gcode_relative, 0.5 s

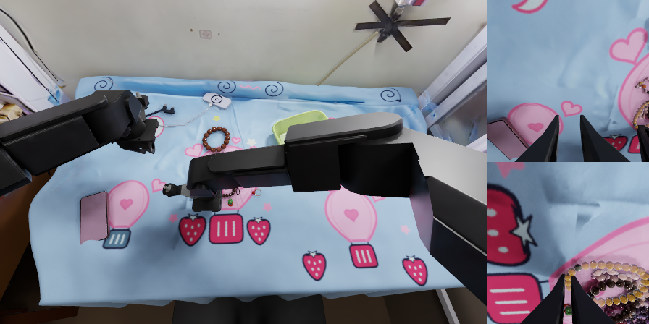R 420 113 14, 0 1 -100, 100 0 0, 6. L 537 282 103, 0 -1 -100, 0 -100 1, 22. Base. Camera 220 25 599, 49 0 -87, 0 -100 0

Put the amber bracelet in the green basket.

T1 G91 G1 X2.1 Y-7.2 Z42.1 A-0.2 B1.0 C0.0 S0.0
T2 G91 G1 X-1.8 Y-2.1 Z-2.5 A-0.5 B0.3 C0.2 S21.5
